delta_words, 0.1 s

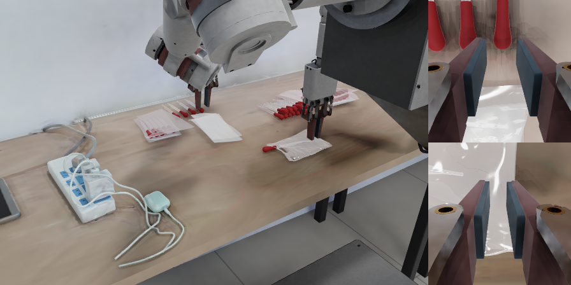R 258 540 970, -1 100 -1, 86 1 51, 12. L -37 532 1147, -5 100 7, 85 1 52, 22. Camera 569, 0 50 86, 100 1 0

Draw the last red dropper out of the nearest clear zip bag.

R right 0 tipaway 0 open 1 L left 1 up 5 away 1 tipaway 0 open 2
